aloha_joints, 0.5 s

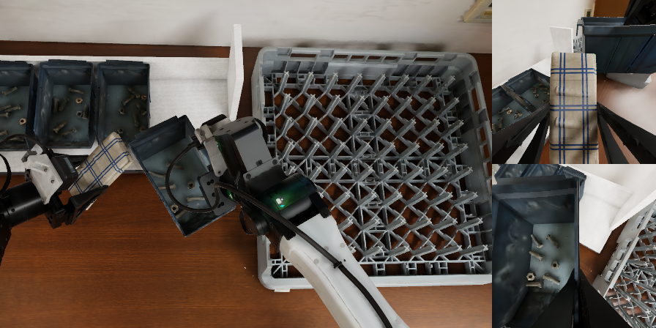R joints 28 100 89 -47 -4 1, 389 -26 213, 43 31 -85, 49 -87 -7, 3. L joints 13 97 54 -6 60 46, 398 184 172, 50 -78 -36, -84 -54 0, 61. Camera 150 9 953, 32 -11 -94, -4 -99 10
[0.221, 1.689, 0.944, -0.107, 1.045, 0.794, 0.67, 0.492, 1.746, 1.545, -0.819, -0.067, 0.012, 0.03]

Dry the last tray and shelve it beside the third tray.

[0.059, 1.391, 0.621, -0.005, 0.375, 0.349, 0.50, 0.532, 1.893, 1.430, -0.592, 0.164, 0.387, 0.00]
